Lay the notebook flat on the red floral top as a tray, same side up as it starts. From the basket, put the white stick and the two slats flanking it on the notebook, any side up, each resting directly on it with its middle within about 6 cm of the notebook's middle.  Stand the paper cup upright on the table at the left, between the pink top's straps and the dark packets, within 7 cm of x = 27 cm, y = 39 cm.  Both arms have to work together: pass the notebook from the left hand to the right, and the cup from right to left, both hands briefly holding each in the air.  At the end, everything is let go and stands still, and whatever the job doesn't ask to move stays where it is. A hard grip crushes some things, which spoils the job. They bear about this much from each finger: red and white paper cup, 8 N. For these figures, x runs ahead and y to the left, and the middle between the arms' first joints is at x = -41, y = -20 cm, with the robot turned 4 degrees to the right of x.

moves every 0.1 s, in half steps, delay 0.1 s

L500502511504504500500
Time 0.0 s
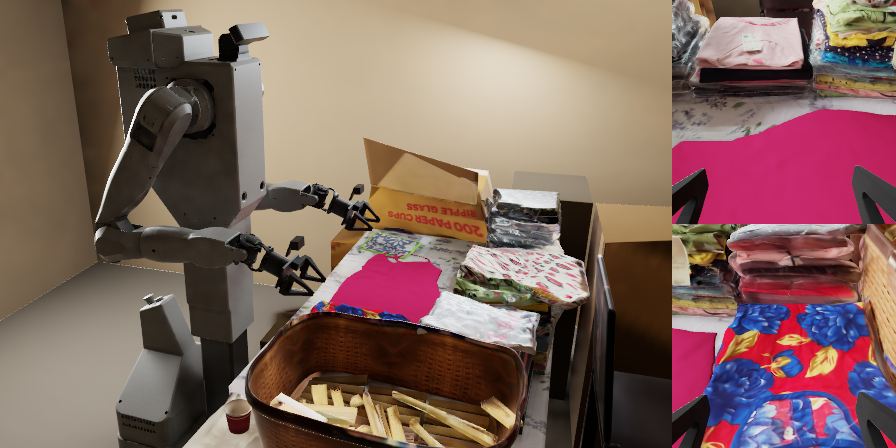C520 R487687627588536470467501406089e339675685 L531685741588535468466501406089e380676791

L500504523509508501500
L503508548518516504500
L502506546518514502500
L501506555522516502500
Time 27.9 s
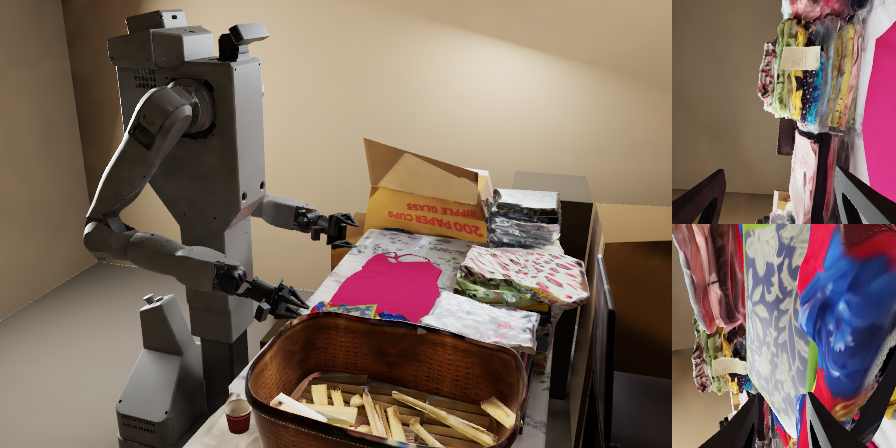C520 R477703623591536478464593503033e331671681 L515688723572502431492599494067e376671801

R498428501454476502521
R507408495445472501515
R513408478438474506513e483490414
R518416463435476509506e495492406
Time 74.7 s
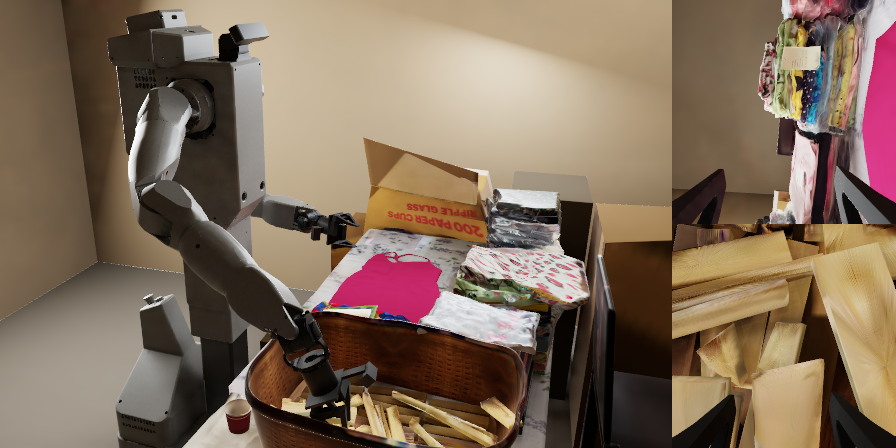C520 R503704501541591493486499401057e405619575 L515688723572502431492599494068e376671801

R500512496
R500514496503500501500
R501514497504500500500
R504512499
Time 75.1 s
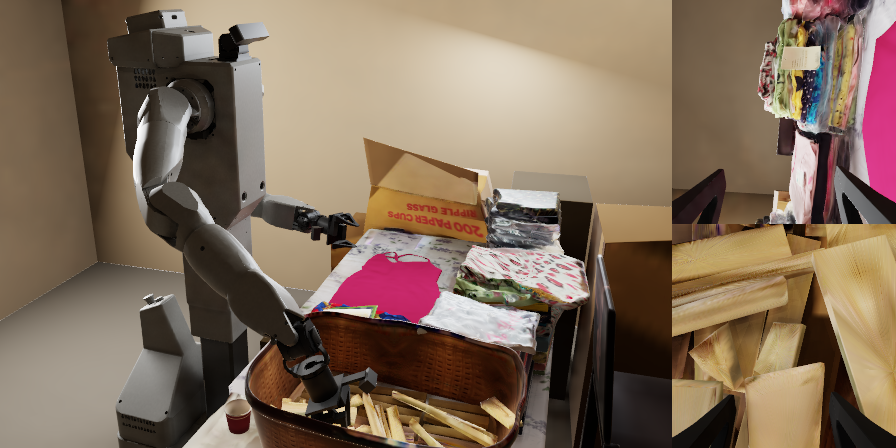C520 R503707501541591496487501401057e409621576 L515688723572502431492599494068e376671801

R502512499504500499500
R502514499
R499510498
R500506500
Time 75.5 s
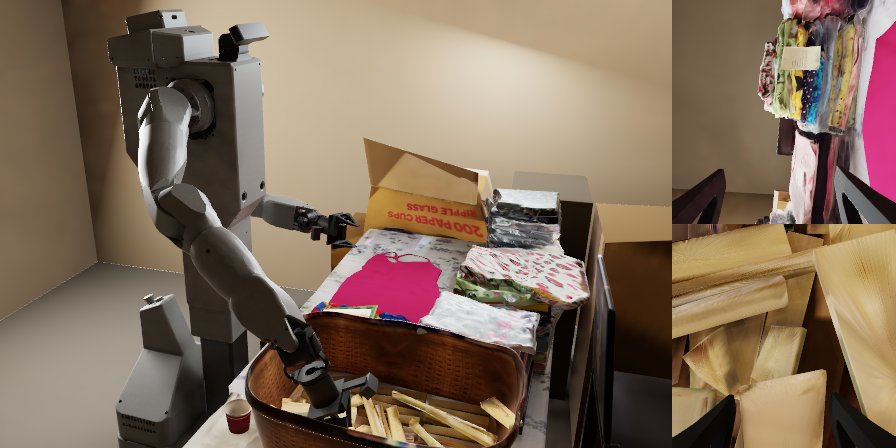C520 R503709500541591497486503401057e412622578 L515688723572502431492599494068e376671801

hold
hold
R500500500501500502481
R497500499501500502481
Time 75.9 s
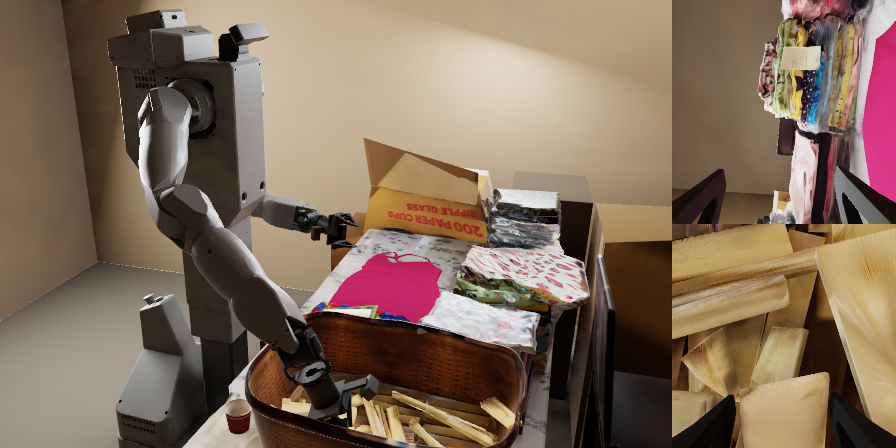C520 R503709500541591497487503401049e413622578 L515688723572502431492599494068e376671801

R500498500502500499489
R500500500500500500491
R498500501500500500491
R498500501500500500491
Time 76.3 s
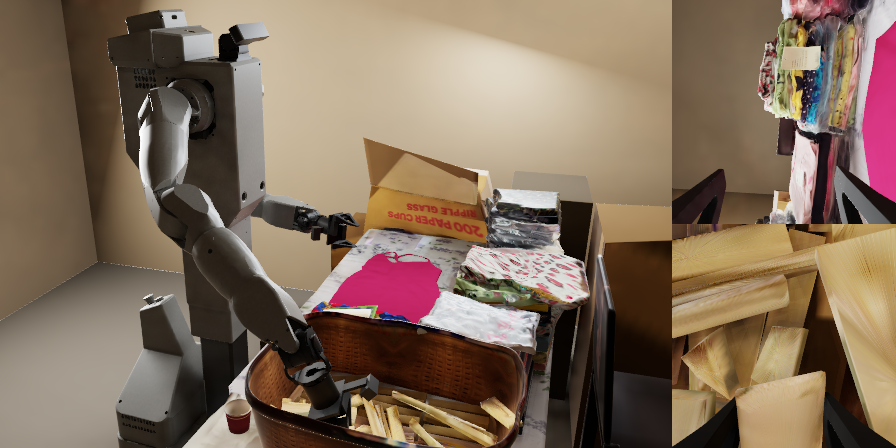C520 R504709501541591497487503401047e413622578 L515688723572502431492599494068e376671801

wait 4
R499488503498500501490
R498476505496500500490
R494462507494502500490
R483454500492504501490
R482438504490504502490
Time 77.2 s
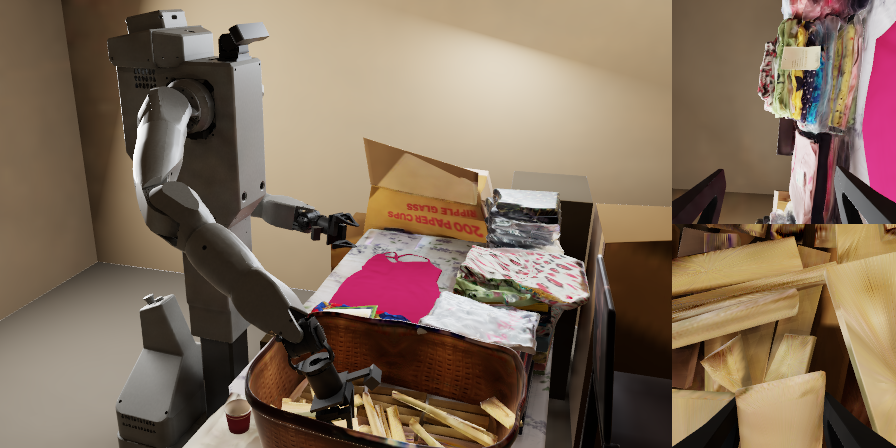C520 R505703503541591493487499401047e405619575 L515688723572502431492599494068e376671801

R482426509490504502490
R484420519492502503490
R484420521492502503490
R489410540492500503490
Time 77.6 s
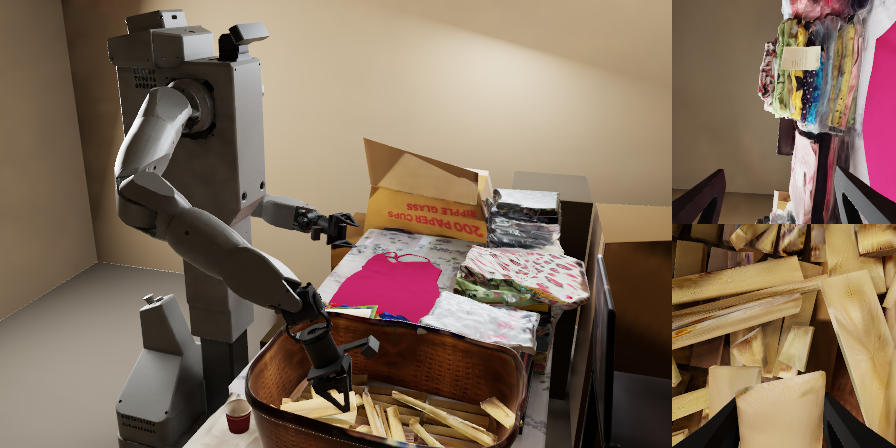C520 R503689507539591487485493401047e393612570 L515688723572502431492599494068e376671801

R494396560492498503490
R498394580492498503490
R497398591493498505490
R500426611
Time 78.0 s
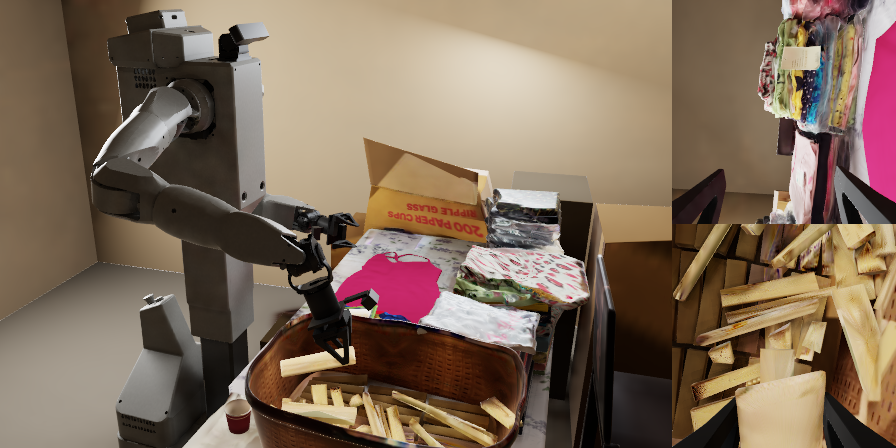C520 R504671520539591484486489402047e384605568 L515688723572502431492599494068e376671801

R502438632498502507490e479394482
R514432670e486396484
R518428711501506502490e493402486
R519432747501508504490e498418488
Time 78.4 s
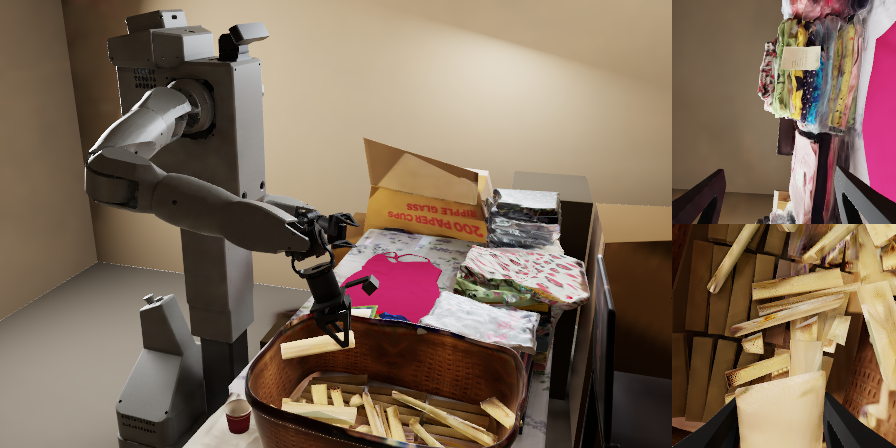C520 R505669531536592483487487402047e382598566 L515688723572502431492599494068e376671801

R515442782505510507490e507438491
R511454807505512509490e521456494
R504472823507510512490e539476496
R500504801506512515490e558496500
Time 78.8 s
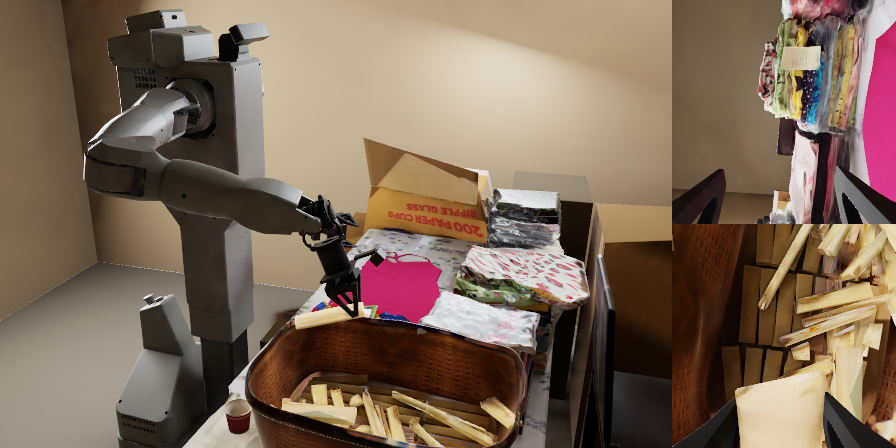C520 R509663554537591482481489403047e384594566 L515688723572502431492599494068e376671801

R501536773506512517490e579514505
R504588735507514519490e598536511
R507626692507516519490e607556518
R511642634504516518490e596566524
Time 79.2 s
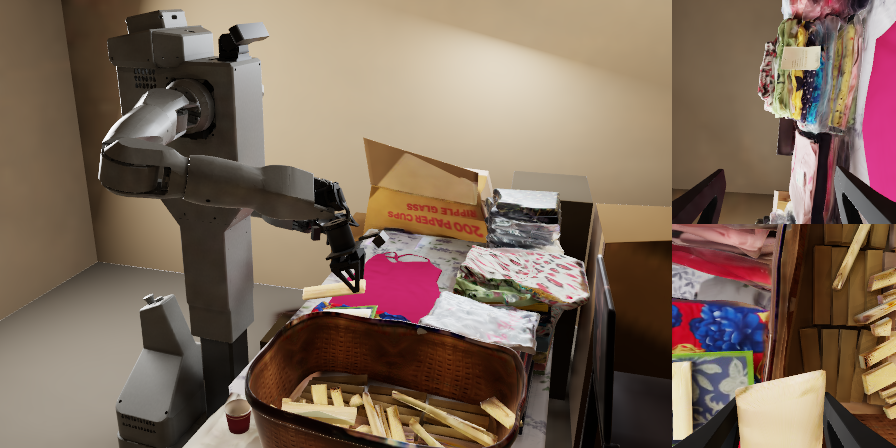C520 R512671588530594481472490405047e394598567 L515688723572502431492599494068e376671801

R511640581503514514490e578570527
R509600535501508508490
R502568510500506504490
R501546497
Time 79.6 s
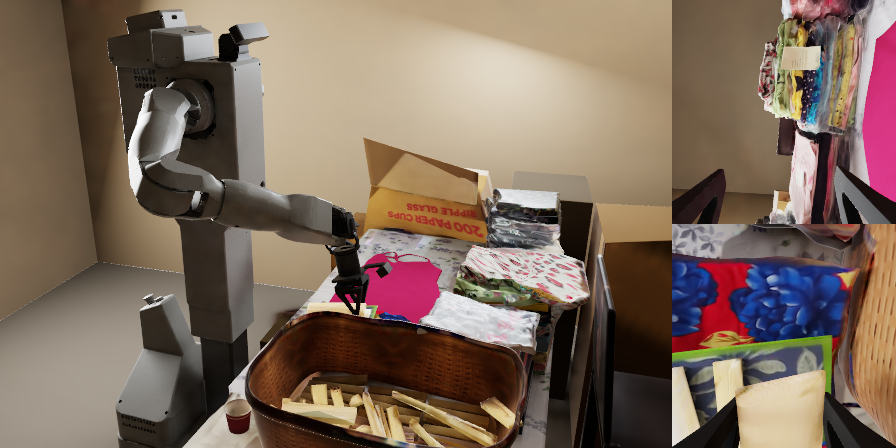C520 R511694601520596482467489406047e406607571 L515688723572502431492599494068e376671801

R507536495
R504536500
R501536504
R501522502e500522506
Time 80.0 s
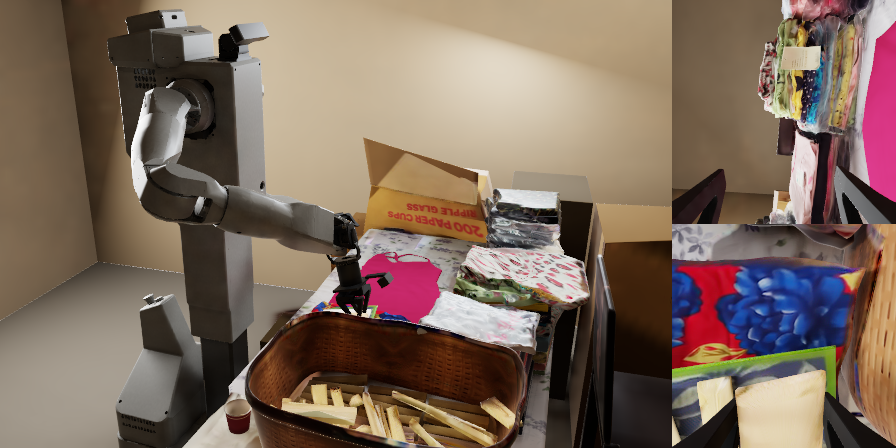C520 R514699600522596481466490407047e407610572 L515688723572502431492599494068e376671801

R501510497e497516503
R496510500
R500502496
R500500496
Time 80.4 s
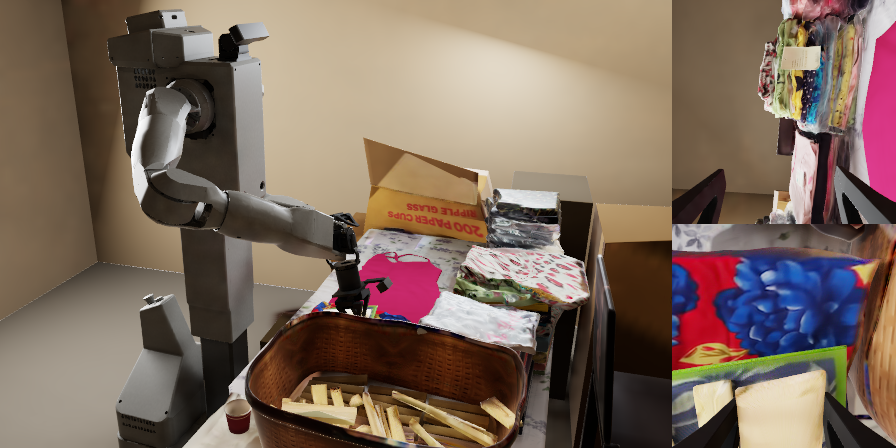C520 R513701600521596482465490407047e407612572 L515688723572502431492599494068e376671801

R500500496
hold
hold
hold
hold
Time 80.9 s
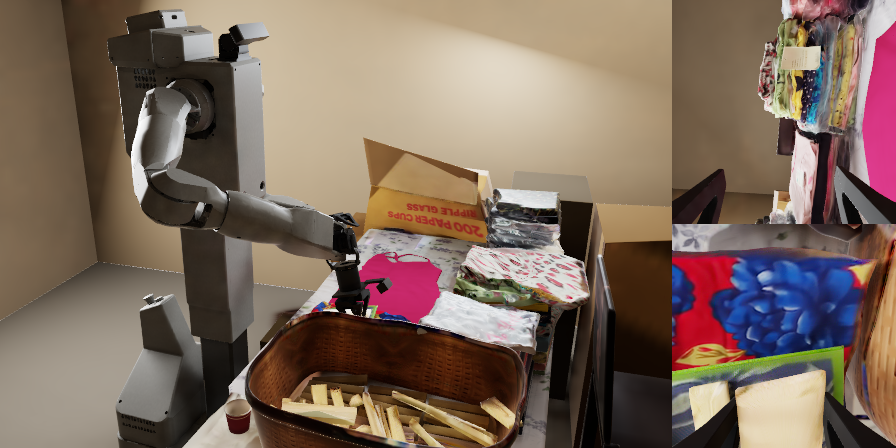C520 R513701600521596481465489407047e407612572 L515688723572502431492599494068e376671801

hold
R504506499
R508510497496500500490
R509512497
R511510500496500500490
R508510499
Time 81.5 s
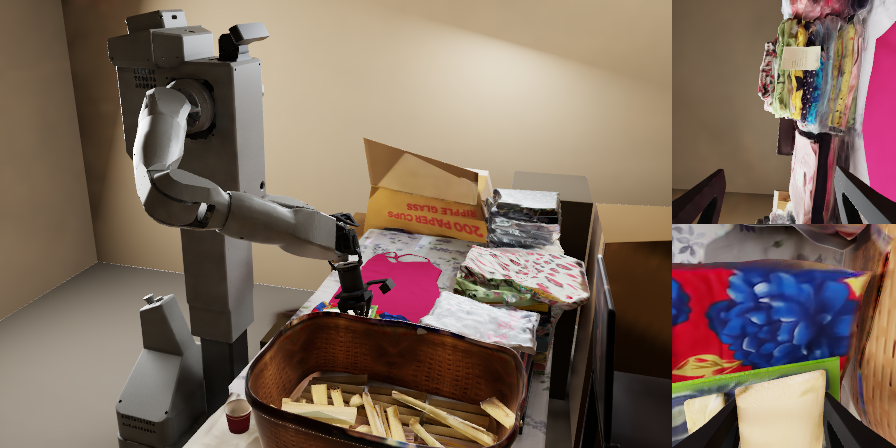C520 R515702598522595478466487407047e408613573 L515688723572502431492599494068e376671801

R504512499
R502516499
R500516500500502500490
R501516502
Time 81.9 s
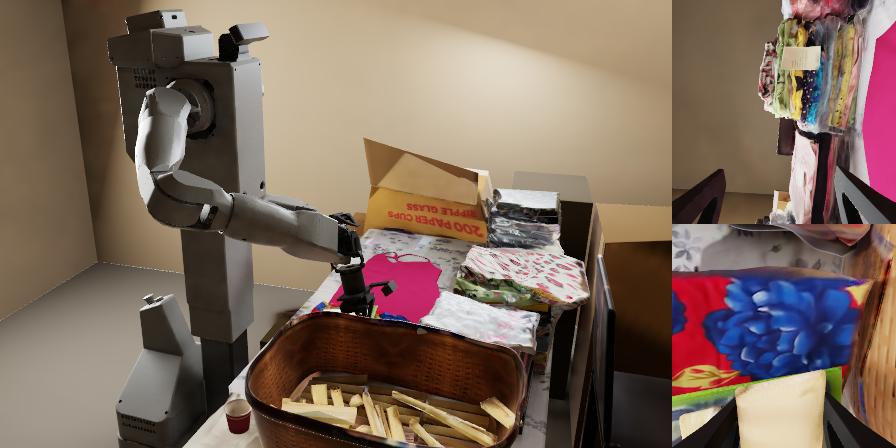C520 R516704598522595477465486407047e410613574 L515688723572502431492599494068e376671801

R500516504
R501516502
R499516503
R499516503e498516505
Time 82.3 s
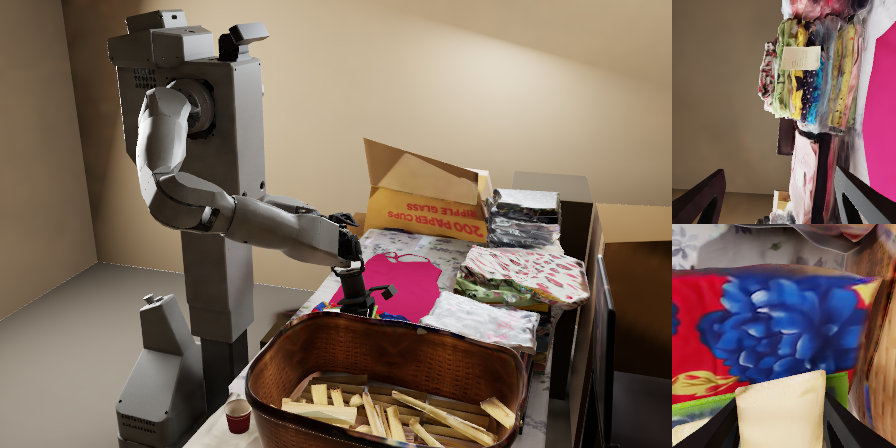C520 R516706598521595477465485408047e410615574 L515688723572502431492599494068e376671801

R501516502e496516506
R500500500
R500500500
hold
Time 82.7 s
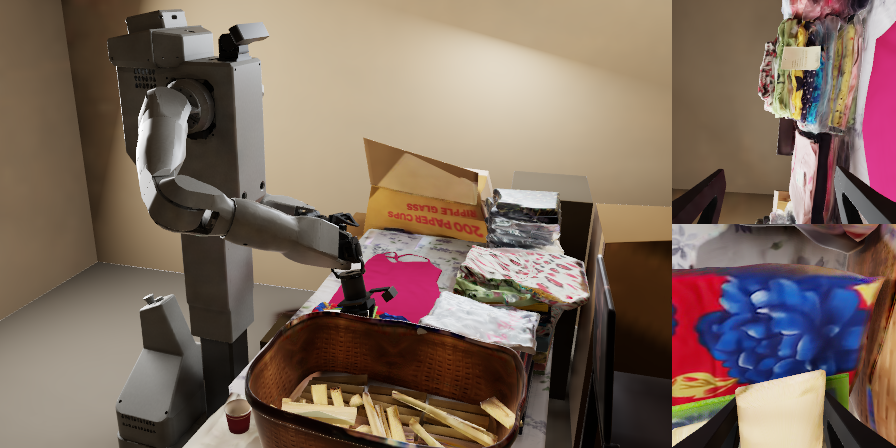C520 R516707598521595477465485407047e410616575 L515688723572502431492599494068e376671801

R498504501
R500498500500500500514
R500496500500500500511
R501496502500500500508
R500496506
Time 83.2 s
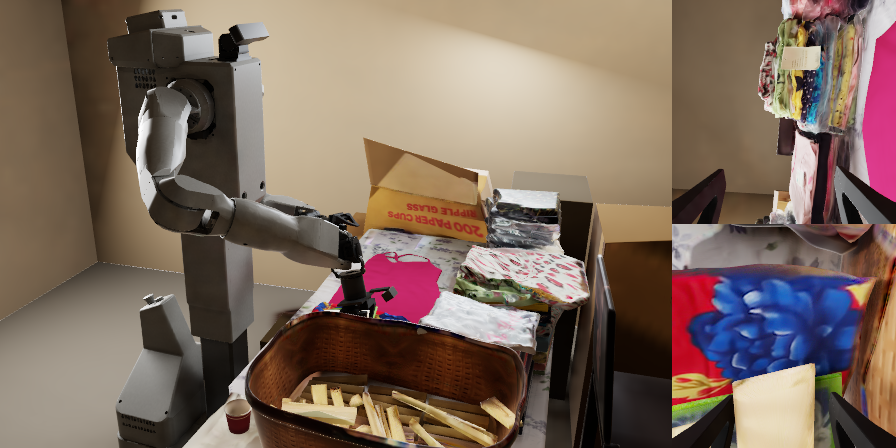C520 R516707597521595475465484408057e410616575 L515688723572502431492599494068e376671801

R500496504
R499496503
R498482507
R499470509
R496446512
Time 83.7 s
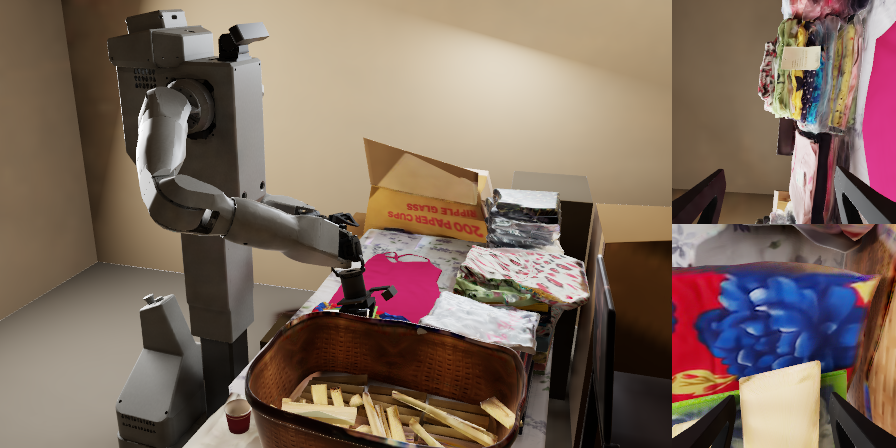C520 R516706599521595476465485407057e410615574 L515688723572502431492599494068e376671801

R492430507
R474440505501500491500
R462452501500498483500
R413478502497498475509
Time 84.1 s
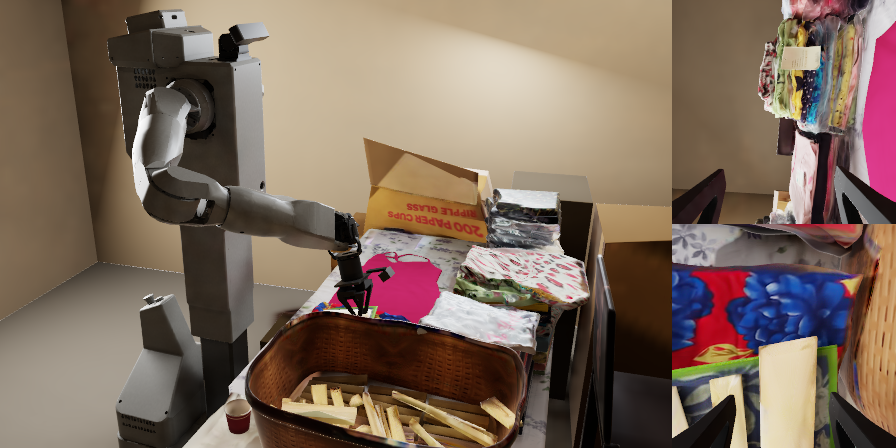C520 R514694601525594477466486407057e405610572 L515688723572502431492599494068e376671801

R373498502498498473509
R343504509499496468512e321470483
R330498507499496462508e304456494
R314496511499494458511e293436504
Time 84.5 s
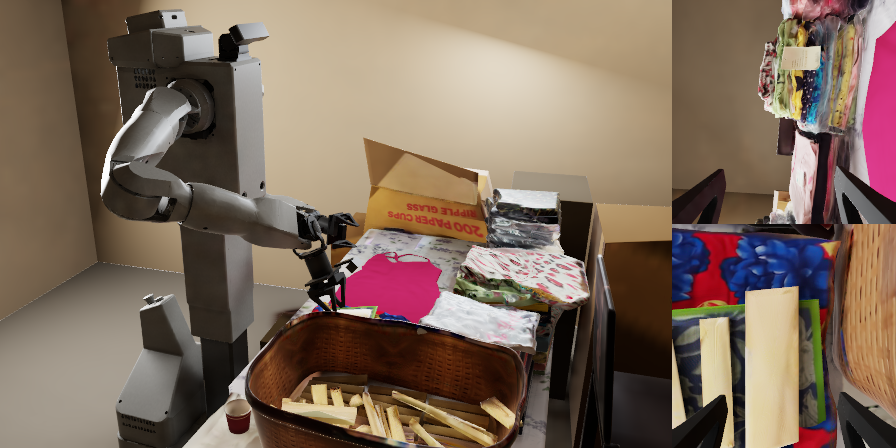C520 R495693603543587476467491406071e382605568 L515688723572502431492599494068e376671801

R300490512497492452507e288412515
R287498500496494450510e293394523
R274508488496496448507e307380531
R272528461494498449505e335380531
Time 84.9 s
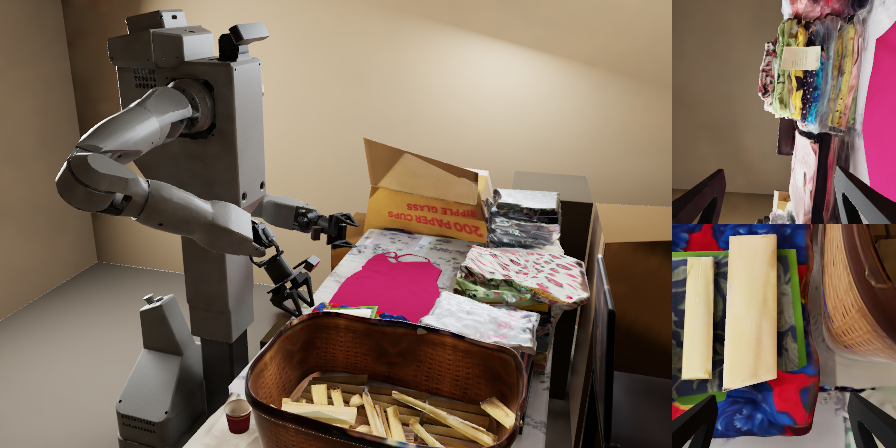C520 R475693602559577475466496406082e361599569 L515688723572502431492599494068e376671801

R274544437491502452500e366388530
R281570409491504459500e402410523
R292586387491506463500e432434519
R300602363487510466500e455460512
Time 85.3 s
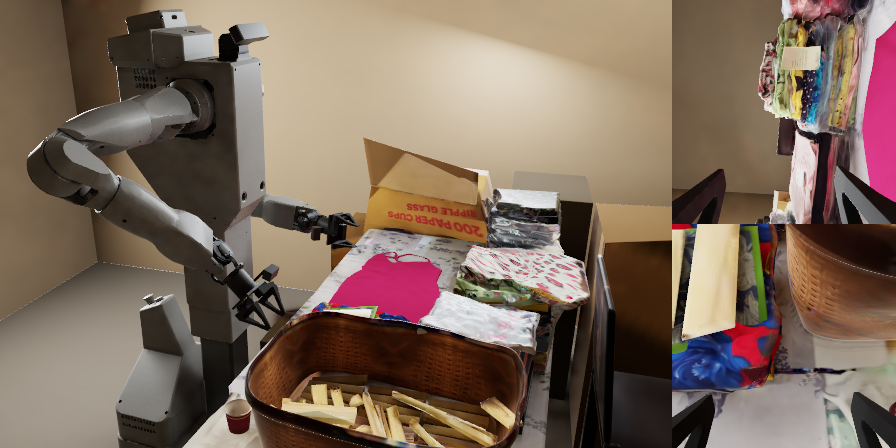C520 R459698596570566472464500407083e349592571 L515688723572502431492599494068e376671801

R305612348486512469500e473484508
R314616349486512473500e487506505
R332610357486512480500
R386584395490510489500
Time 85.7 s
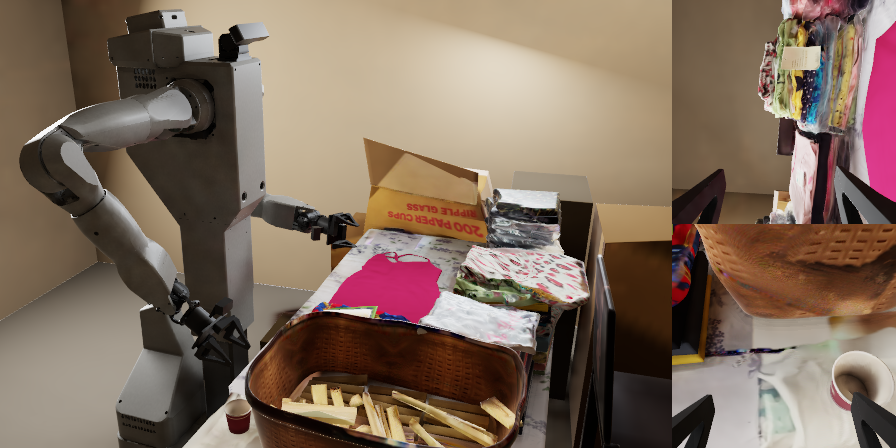C520 R430715570578550462456500410083e345591573 L515688723572502431492599494068e376671801

R455554453498504494500
R515526494502498495500
R527522492
R515522490
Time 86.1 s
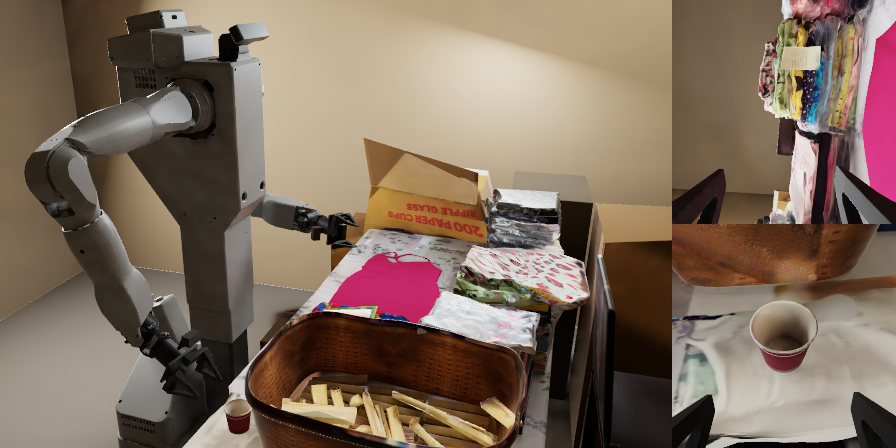C520 R425724564578548460454500411083e346596573 L515688723572502431492599494068e376671801

R514520491
R510510498e498516505
R506504500e493510505
R498502505
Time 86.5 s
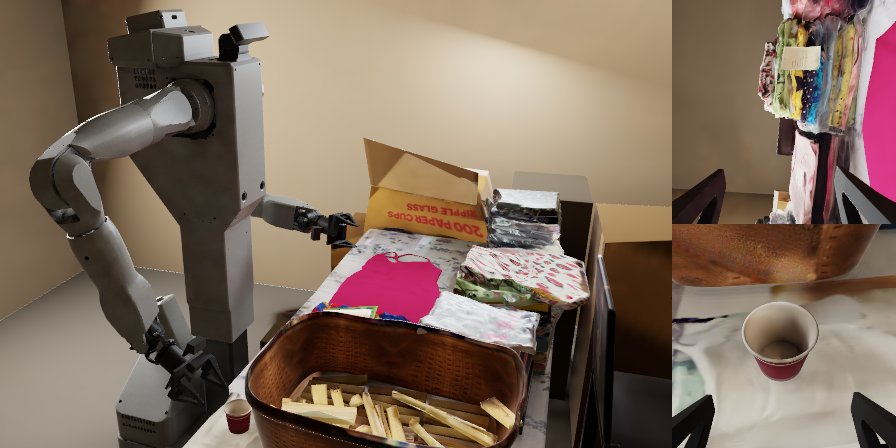C520 R429725561579546459454500411083e348599573 L515688723572502431492599494068e376671801

R481510507
R481510507
R494502502
hold
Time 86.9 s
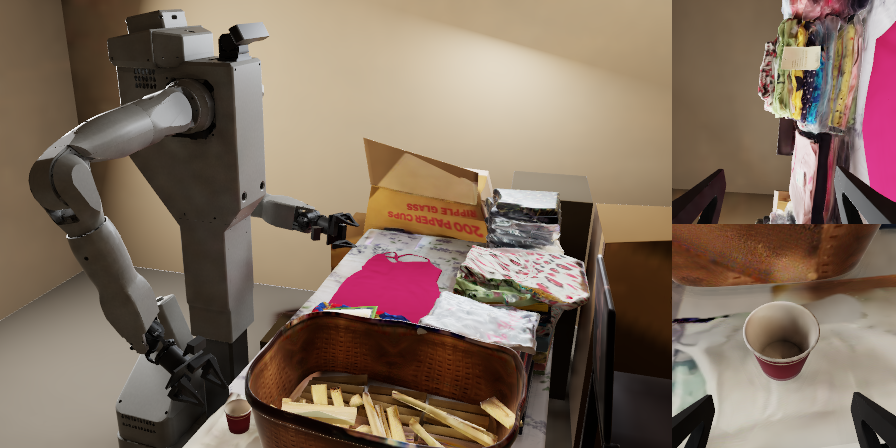C520 R426727563578548459454500411083e347599573 L515688723572502431492599494068e376671801

hold
hold
hold
hold
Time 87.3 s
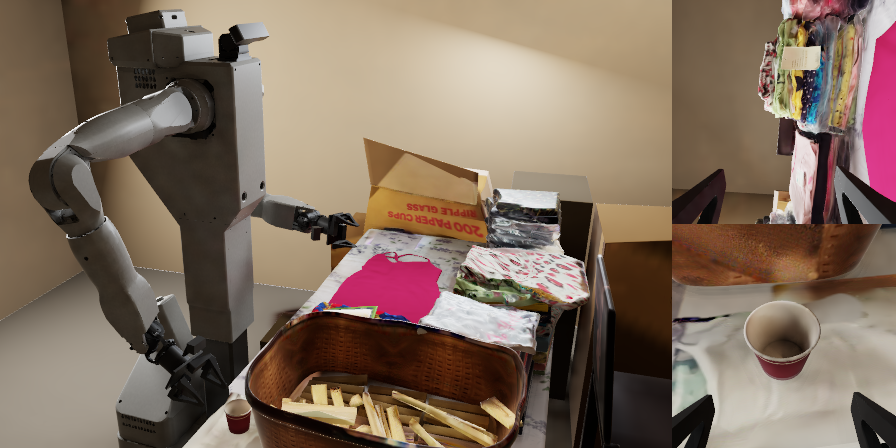C520 R426727563578548460454500411083e348600573 L515688723572502431492599494068e376671801

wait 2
R509510497
R517518494
R531534486
R544544486
R544538486
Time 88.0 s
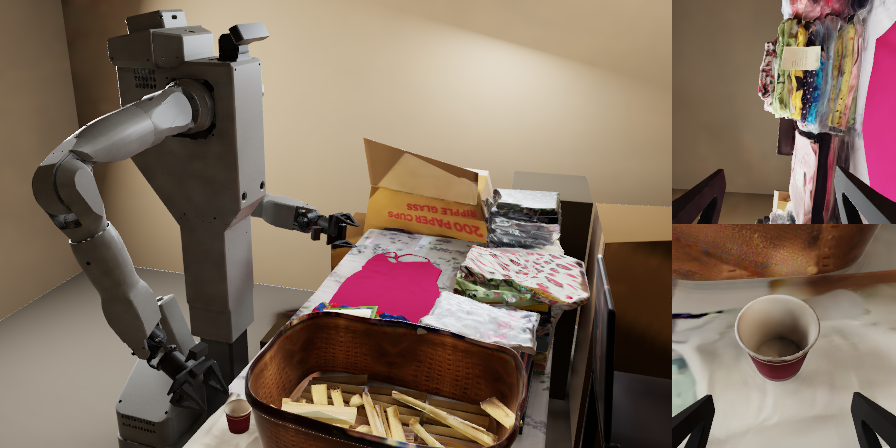C520 R429733560577549460454499411083e349604573 L515688723572502431492599494068e376671801

R542526487
R534518487e505532507
R530516483e503528508
R526518488
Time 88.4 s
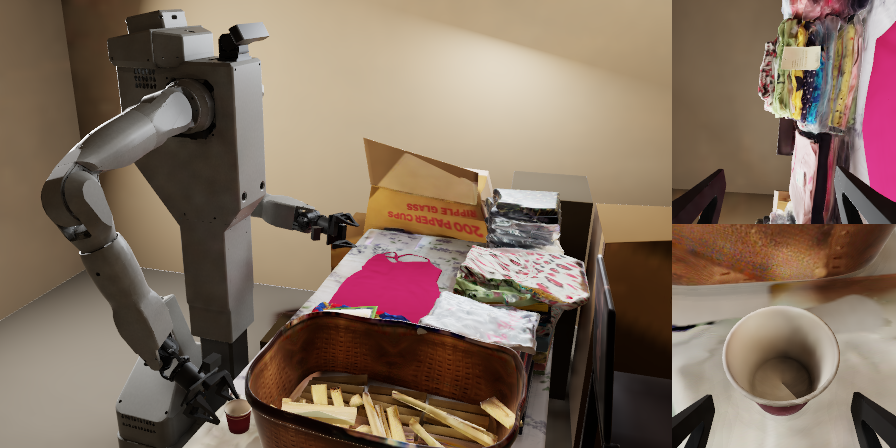C520 R438735557578547459454500411083e352609574 L515688723572502431492599494068e376671801

R512530493
R512528498503500501480
R521516492502502499480
R514508497500500500489
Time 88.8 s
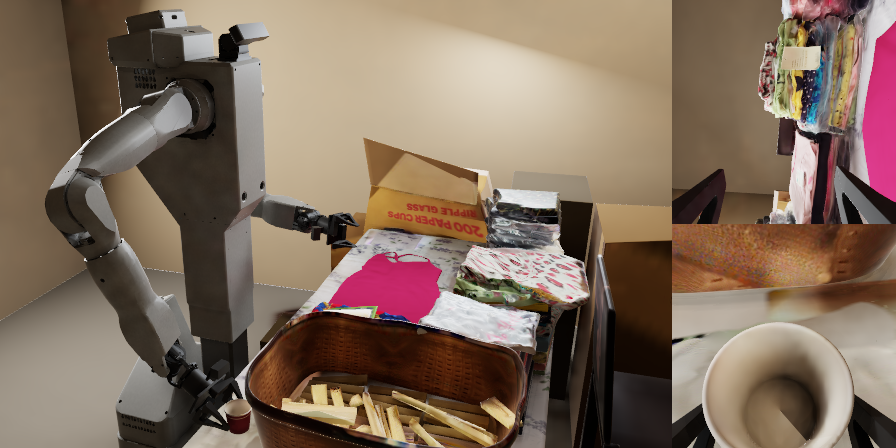C520 R441739555578548460454500411068e353613575 L515688723572502431492599494068e376671801

R506504500
R506500498
R504500499
R504500500
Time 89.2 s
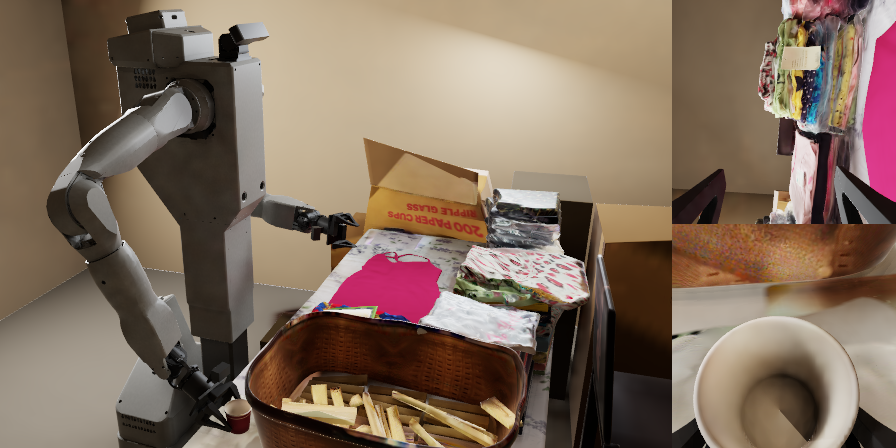C520 R441740555578548459454500411062e354615575 L515688723572502431492599494068e376671801

R504500500
R504500500
hold
hold
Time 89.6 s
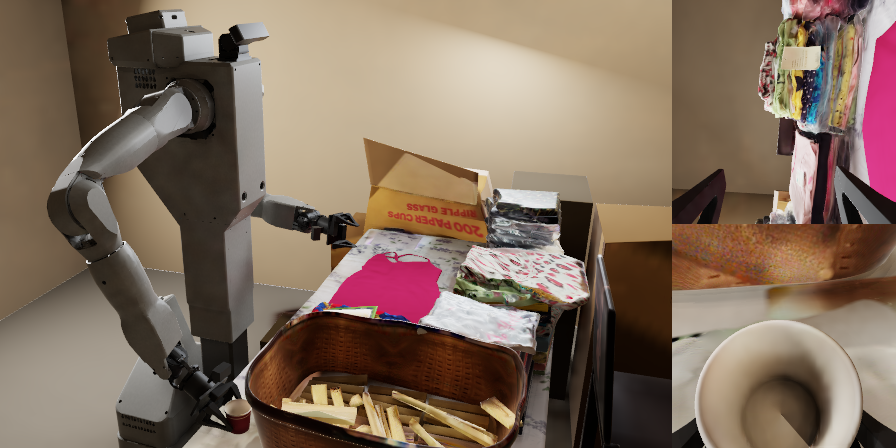C520 R442740555578548460454500411062e354615575 L515688723572502431492599494068e376671801

hold
hold
R500500500500500500492
R500500500500500500492
R500500500500500500495
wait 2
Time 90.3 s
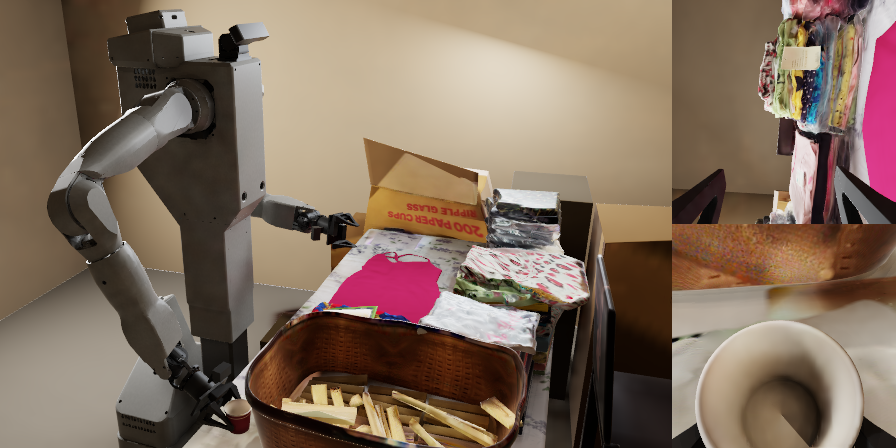C520 R442740555578548460454500411056e354614575 L515688723572502431492599494068e376671801

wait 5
R495488504
R488476507
R476454511
R462436508
R462422514498496501500
